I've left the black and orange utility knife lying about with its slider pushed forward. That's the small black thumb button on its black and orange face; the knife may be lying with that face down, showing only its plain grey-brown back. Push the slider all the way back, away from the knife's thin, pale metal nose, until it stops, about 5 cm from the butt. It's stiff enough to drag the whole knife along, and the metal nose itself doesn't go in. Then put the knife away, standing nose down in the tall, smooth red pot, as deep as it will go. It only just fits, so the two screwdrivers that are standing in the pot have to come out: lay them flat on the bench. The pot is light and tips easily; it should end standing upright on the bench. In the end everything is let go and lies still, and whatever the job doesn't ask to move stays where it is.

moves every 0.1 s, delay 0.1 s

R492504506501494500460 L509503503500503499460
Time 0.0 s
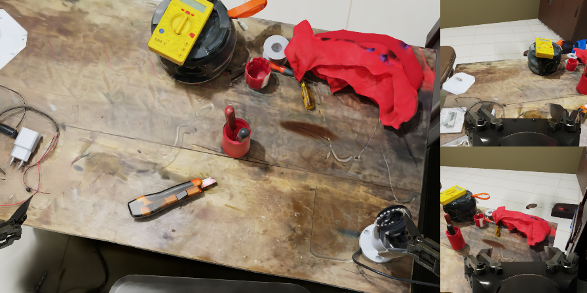C573 R577716294483556581598501520088e575664146 L419717302528558577594500466088e406669157

R484508511501488499460 L518506507499506497460
R480512515501484499467 L528510511499509495460
R477513517502483499486 L532512513498511495476e465504526
R486510511501489499495 L522509508499507496488e470497519
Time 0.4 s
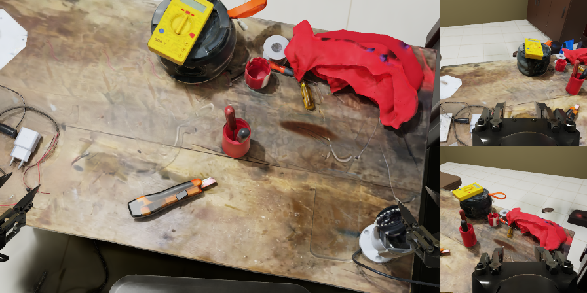C573 R569719300467554577592499540046e585665152 L429720306540557572589493456040e400671162

R486510511501489499500e528500520 L520509508499507497500
R480511515501485499500e536502529 L528512509498509495500
R485510512501488499500 L523508509499508496500
R486510511501488499500 L523509509499507497500e476502526
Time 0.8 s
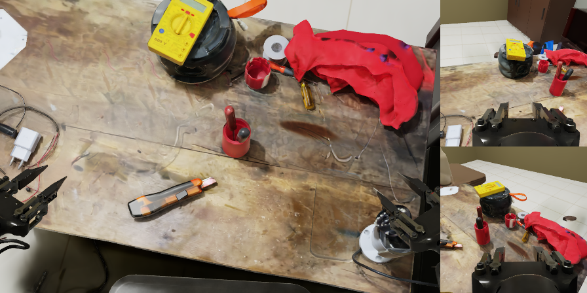C573 R562722304455553572583496555044e597666162 L438723309550556566584489447036e389672171

R480512513501484499500 L529511511499509496500e473503532
R486508513501488499500 L523510508499507497500
R486510512501489499500 L522510509500506496500
R480513514501485499500 L529511511501507495500e487510530
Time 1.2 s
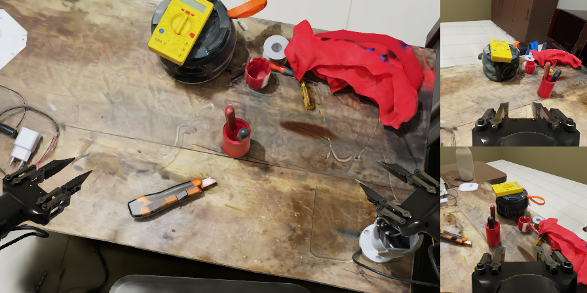C573 R554726308443553563572495570044e606668174 L447727313559553561577484439036e383675181

R486509513501488498500 L522509509500506497500e486505526
R487510513501488498500 L522510509500505497500
R480512514501484499500 L528510512502505496500
R488509513501488499500 L523509509501504497500
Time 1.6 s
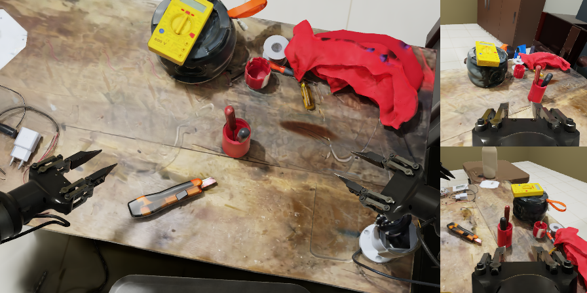C573 R546730314431553550555492583044e612671188 L458730318566549556571481432036e380679190

R488509513501489499500 L524509509501503497500
R481512514501485498500 L529510511503504496500e505517520
R487508514501488498500 L524508508502503496500e504512516
R487508515501489499500 L522510510502502497500
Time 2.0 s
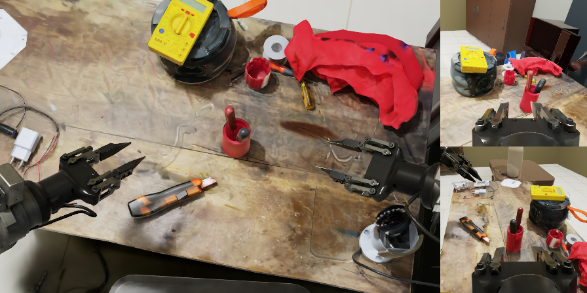C573 R541733319425553538539490591044e614676204 L467734321571544554567480428036e383686197

R481512514501485499500 L528511513504501496500
R485508513501489499500 L523509509503501497500
R487507515501489499500 L523509509503500497500
R482511515501484499500 L528510513505500496500
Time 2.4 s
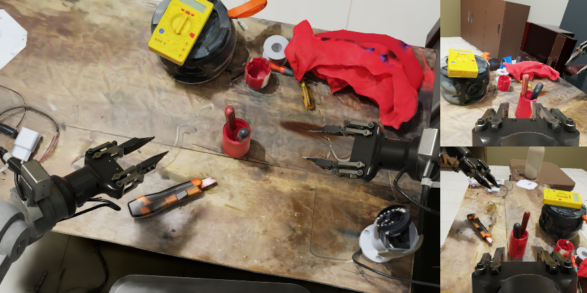C573 R534737322420555524521488597044e611682218 L476737326574538556565482427036e387692202

R485507515501489499500 L524509508503500496500
R489508514501491499500 L520509508503500497500
R488509510500489499500 L520508509504500498500
R486507512500490499500 L521509508503500497500
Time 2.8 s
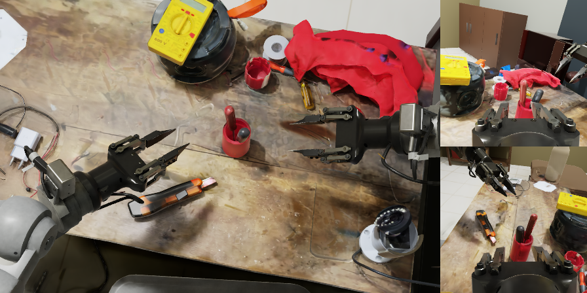C573 R527740327417555510503487599044e607686231 L486740329575532557564483425036e393697205

R492505510500493499500e498495528 L515506506
R493505507500494500500e501492524 L512506505501500499500
R495506506500494499500 L511504505502500499500
R494505506500495499500 L510504504
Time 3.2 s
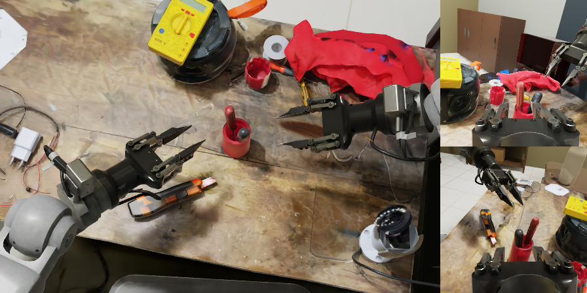C573 R524742330417556502493486599044e604685242 L491742331576528558564483425036e397701207

R494503505500496499500 L507503503501500499500
R496503504500496500500e502491514 L506502503
R496503503501497500500e504489514 L506503503501500499500
R499504503500497499500 L507502503
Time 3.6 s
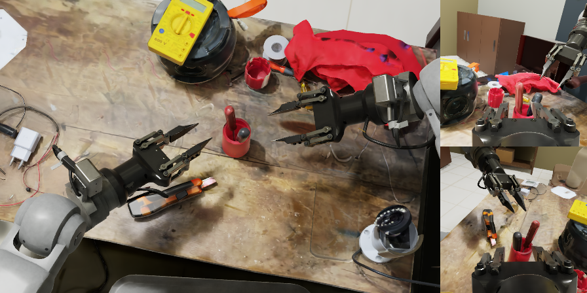C573 R521743332417556498487485598044e603684247 L494743332577526559563483425036e400702208

R498503503500497499500 L506503502501500499500
R497501504 L505502502
R499502501e503493506 L503502501
Re504493505
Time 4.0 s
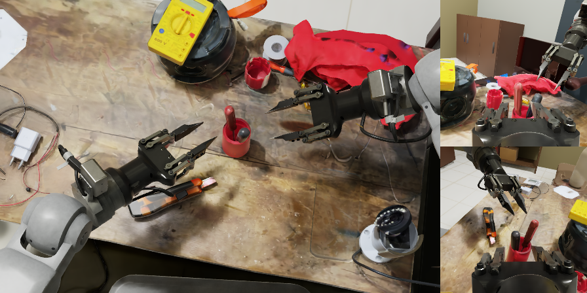C573 R520744332417556496485485598044e603683250 L495744333577525559563484424036e401703209

R502501500
hold
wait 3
L508503506
L515505511
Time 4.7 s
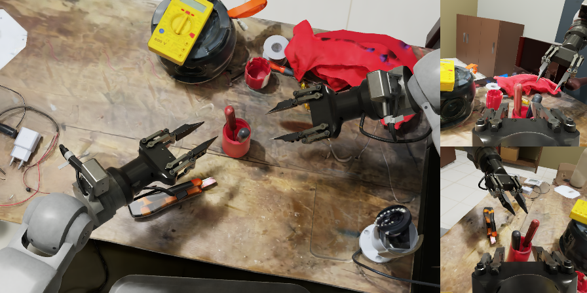C573 R521744332418557496485485598044e603682251 L496744334577525559563484424036e402704210

L514504510
L511504508
L509504508
L509504507
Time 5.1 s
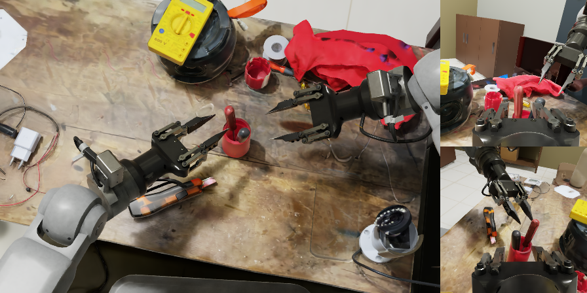C573 R521744332418557496485485598044e603682251 L502746338577525559563484424036e406706214

L507503505
L506503504
L505502504
L504502504
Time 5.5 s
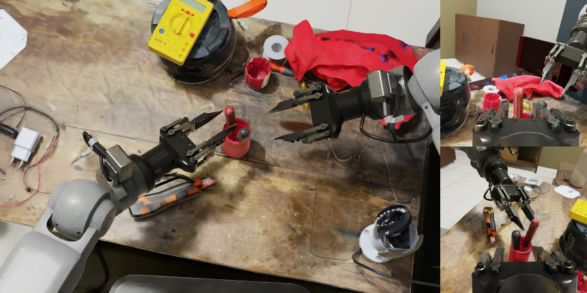C573 R521744332418557496485485598044e603682251 L504747340577525559563484424036e408708216

L505502503
L505503503
L503502502
hold
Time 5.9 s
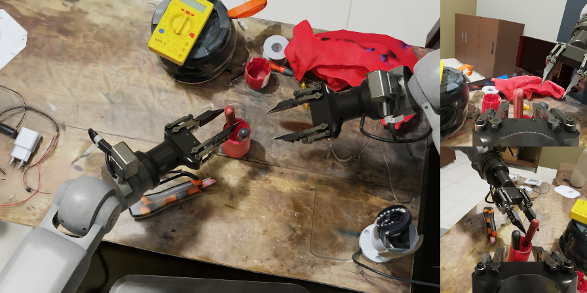C573 R521744332418557496485485598044e603682251 L506747341577525559563484424036e409708217

hold
hold
L500500500500500500464
L500500500501500500464
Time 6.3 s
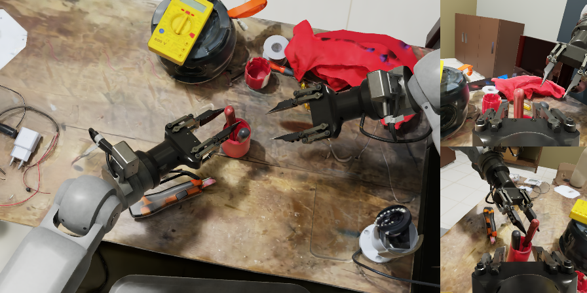C573 R521744332418557496485485598044e603682251 L506747341577525559563484424025e409708218

L500500500501500500476
L500500500500500500485
L500500499500500500485
L500500499500500500485
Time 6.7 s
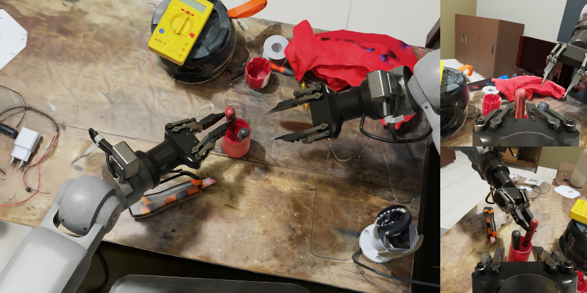C573 R521744332418557496485485598044e603682251 L506747341577525559563484424017e409708218

L499485500
L499470501
L498470503
Re505491505 L497470503
Re506490506 L497467503
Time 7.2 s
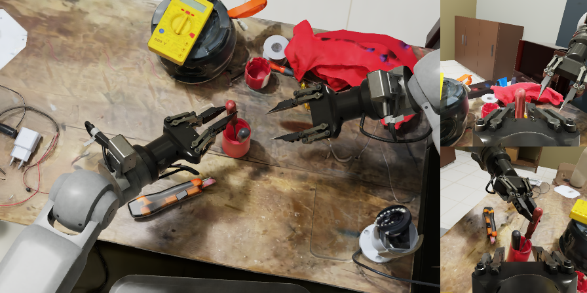C573 R520744333417556496485485598044e604681251 L506738341577526559563483424017e407708217

L497459504
L498470503
L494474503502504505490
L489475503502507510490
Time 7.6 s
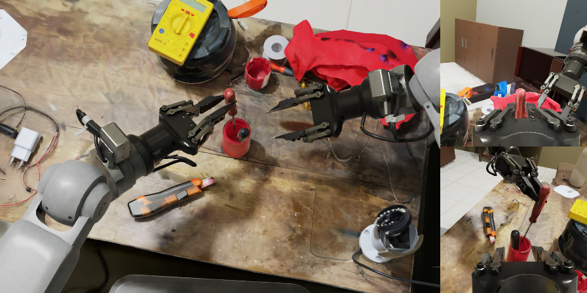C573 R521744333418557496485485598044e605679252 L505728341577528557562485423017e404706220

Re505490506 L486483505504510513490
Re506489506 L487501503504512515490
R502500500 L486513502503512516490
L486515502503512516490
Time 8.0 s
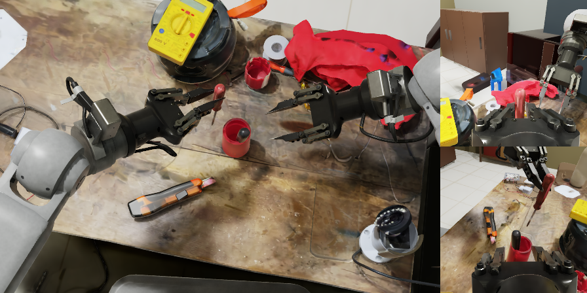C573 R521744333418557496485485598044e606677253 L499726342578542546551500414017e394700231

L485515502503512516490
L485514502503512516490
L486514502503512516490
Re503492505 L486514502503512516490
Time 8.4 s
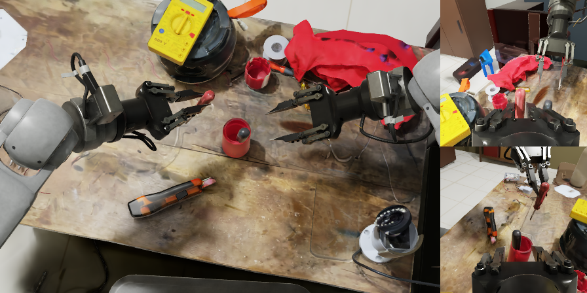C573 R521744332418557496485486598044e607677253 L494732342574558535534513407017e387693242

Re504491506 L486515502503512516490
L485514502503512516490
L485514502502512515490
L485514502503512515490
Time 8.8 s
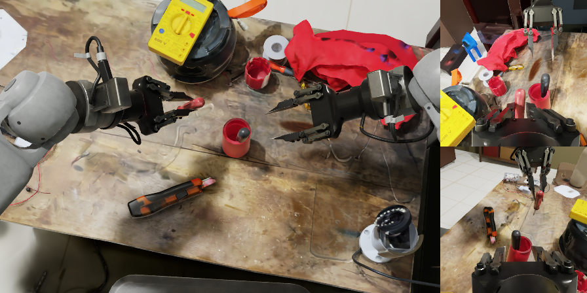C573 R521744333418557496485485598044e608675254 L488739342565572525513521403017e384687253

L485514502503512516490
L486514501503512516490
L486513502503512516490
L486514501502512516490
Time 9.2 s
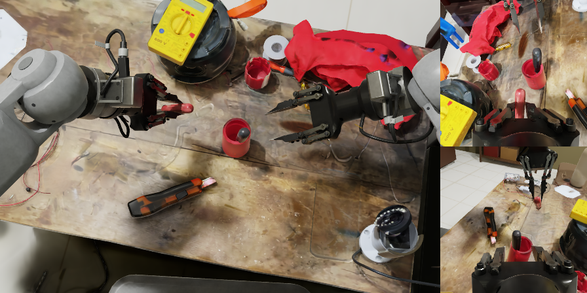C573 R521744332418557496485485598044e608674254 L482745343550585518491526404017e384681263

Re502494505 L487514502502512515490
Re502493505 L487514502503512515490
L486514501503512516490
L487514500502512516490
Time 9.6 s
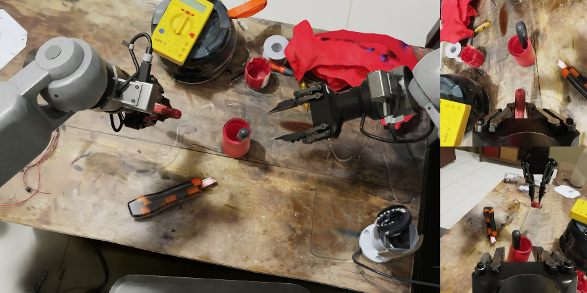C573 R521744333418557496485485598044e608673255 L476751343532594514469525408017e386677271

R497502500 L488514501502512515490
R494505499 L487514501502512515490
R490507499 L486514501502512516490
R489509498 L486514501502513516490
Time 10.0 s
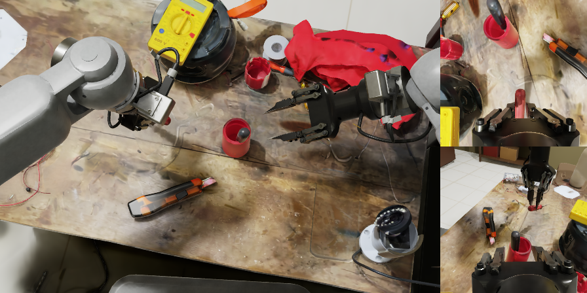C573 R519745333418557496485485598044e608674255 L470757344513598514449518416017e390674279

R487510497 L487514501502513516490
R487511498 L486515501503512516490e511486520
R486511498 L486516500503512516490e512484521
R486511498 L484516502503512516490
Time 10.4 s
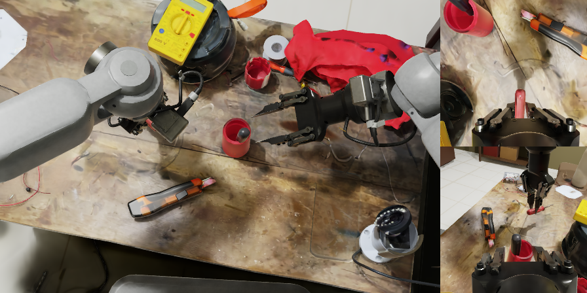C573 R513748332418557496485485598044e606676256 L465763344493598517432508427017e395671285

R490509498 L490518500501508511490
R495506498 L496517499500503505490
R498505499 L497515500e505496506
R498504499 L498513500e504494506
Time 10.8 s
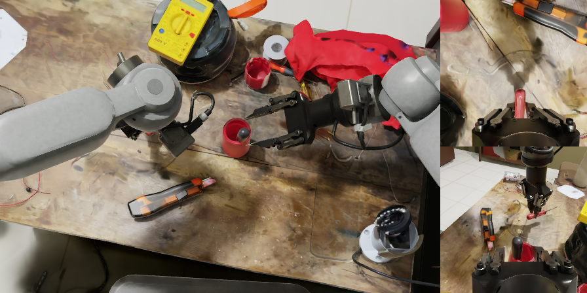C573 R511750332418557496485485598044e604677256 L463769344485597519427502432017e399670289

R497504499 L497509501500501502490
R498503500 L498507501
R498503499 L499506501
R499503499 L498506501
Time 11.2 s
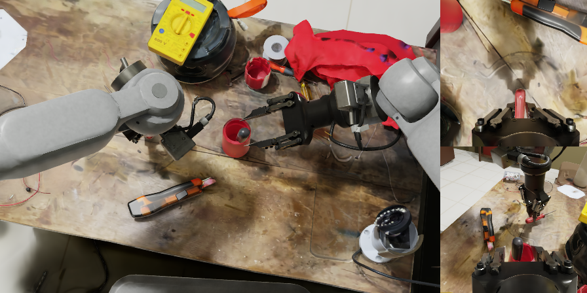C573 R510751332418557496485485598044e604678257 L462772345484597519426501432017e400669290

R498503499 L499507499500501501490e503495505
R498503499 L500507499e504494506
R499503499 L499503501
R500503499 L499501501
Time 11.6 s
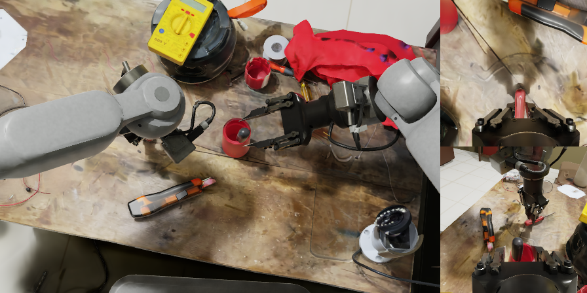C573 R509751331418557496485485598044e603678257 L462775344483597519426500433017e401668291

R500502500
hold
hold
hold
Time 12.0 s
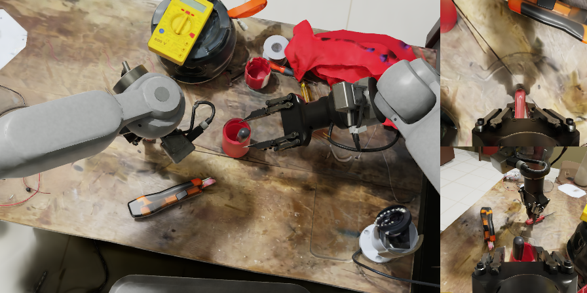C573 R509752331418557496485485598044e603678257 L462775344483597519426500433017e401668291

hold
hold
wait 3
R500500500499500500460 L500500501500500500540
R500500500499500500460 L500500500500500500540
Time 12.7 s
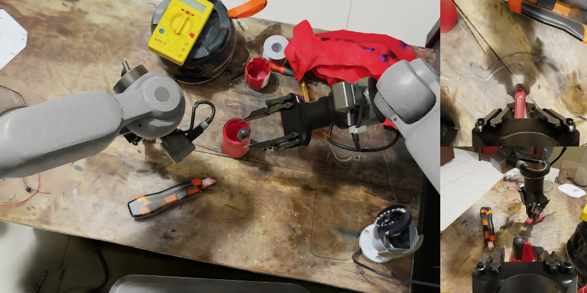C573 R509752331418557496485486598033e603678257 L462775344483597519426500433021e401668291

R500500499500499500467 L500500500500500500540
R500501499500500500482 L500500500500500500521
R500500500500500500482 L500500500500500500508
R500500500500500500482
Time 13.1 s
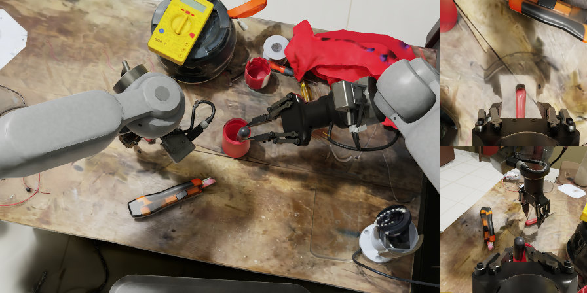C573 R509752331418557495485486598019e603678257 L462775344483597519426500433061e401668291

hold
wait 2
R500483498 L500489500
R500466497 L500478500
R500457499 L500476499500498498500
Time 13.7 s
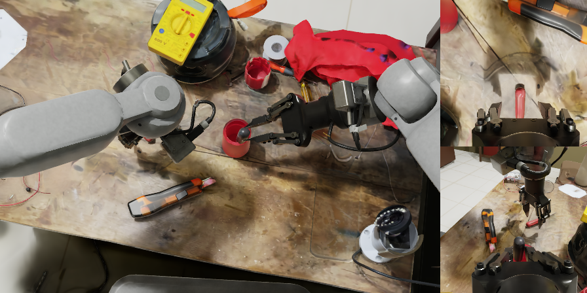C573 R510746330418557495485487598019e605676256 L462771344483597519426500433061e400667291

R499459499 L500480496500496496500
R499461497 L499484494499495496500
R500472498 L499488496499497497500e492488501
R502477498505496496490 L500493494499495495500e489491498
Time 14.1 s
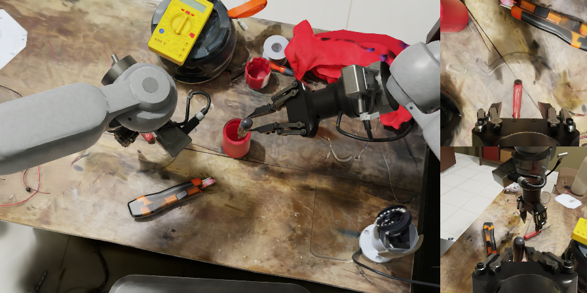C573 R510732330418557496485486598019e610671255 L462765342487598517430503429061e395664290

R505478497507493492490 L498497490499491492500
R506488499511491490490e504491503 L498500486498489491500
R507506500512491488490e501496503 L498500485497489491500
R506515497511490488490 L500500485497490490500
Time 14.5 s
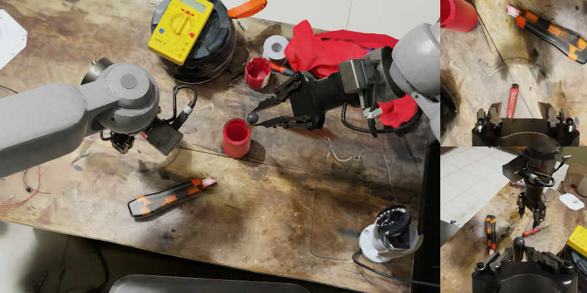C573 R513730329428569495471476593019e612667256 L462764337497599513441508420061e389663286

R505514498512490488490 L499499487498490490500
R505513499512490488490 L499499486498489491500
R505513498512490488490 L499499485498489491500
R506513500512490488490 L499500485498489490500
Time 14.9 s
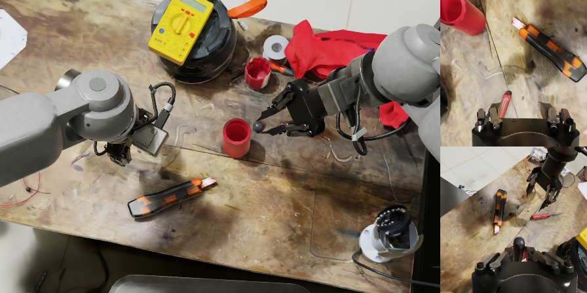C573 R517737329442582499453468583019e612666257 L462764332509599511455513412061e383665278

R505513499511489488490 L498500486497489491500
R505514499512490488490 L498500486497490491500
R504513498512490489490 L499499487498490490500e485509472
R504514497511489489490 L498499485498489491500e485508470
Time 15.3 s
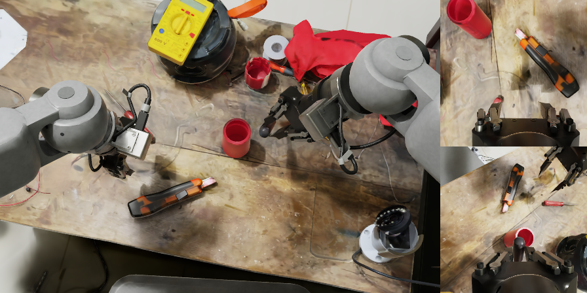C573 R520743330458590507436465569019e611665258 L461764326521597510471515406061e376666269

R506514499511490488490 L500499484497489491500
R505514499512490488490 L500499485498490490500
R503514497512489488490 L497500487498489490500
R504514497511490488490 L497500485497489491500
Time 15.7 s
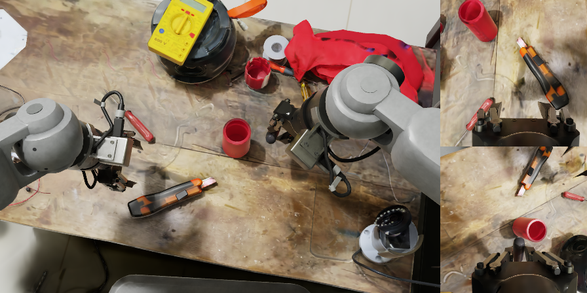C573 R524750330474595519421468552019e611665259 L462764321533594511489515402061e371667258

R503514497511490489490 L498500486498490491500
R504515497511490489490 L499500485498490491500
R504517495511490488490 L498500484497490491500
R503516495511490488490 L499499485497490491500
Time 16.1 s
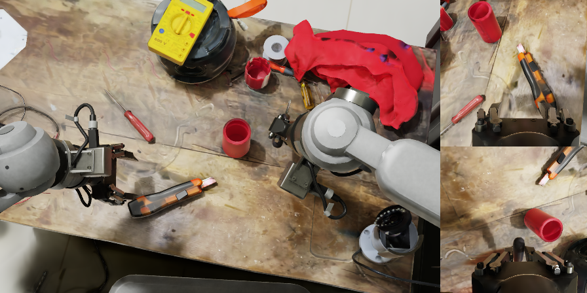C573 R528755331488594533410476535019e611666259 L462764315543589513506512401061e367666248

R503516495510489488490 L497500486498489491500
R505517496510490488490e495512496 L498500485498489491500
R505517496511490488490e495513495 L498500484497490491500
R504519494510490488490 L499500485497490491500
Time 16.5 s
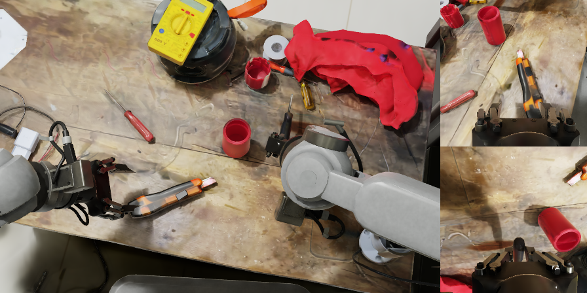C573 R531761332499588548402489518019e609669258 L462763310553583518522507403061e363663240

R505520495510490488490 L497500486498490491500
R504521496506494492490 L498500488498493494500
R503522495501498497490 L497501492498496497500
R501516499501499499490 L500499497500497497500
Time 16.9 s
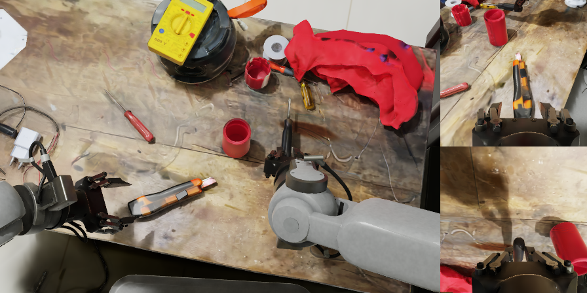C573 R532769331503583556400498508019e607673257 L461763305558578522533502406061e361660235

R501513500 L499500498500498498500
R500512498 L499500497499498499500
R500509500501500499490
R501508499 L499499499500499499500
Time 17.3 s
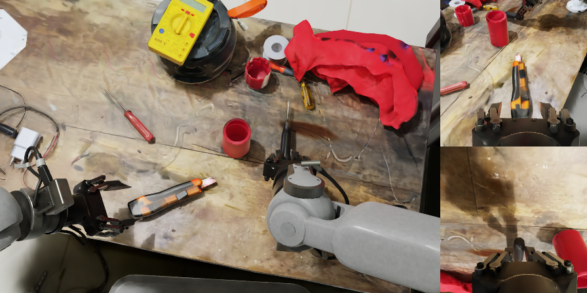C573 R532773331504582557400500508019e606675257 L461764304559577523536500407061e361660234

R500508498 L499499499
R501507499 L499500498500499499500
R500507500500499500490
R500506499
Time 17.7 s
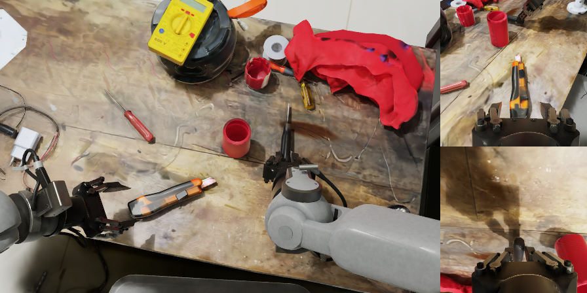C573 R532775331504582558400500507019e605676257 L461764304560577523537500407061e360659233

R501503499
hold
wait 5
R500501500500500500526 L504510502500499499500
R500501500500500500526 L509520503
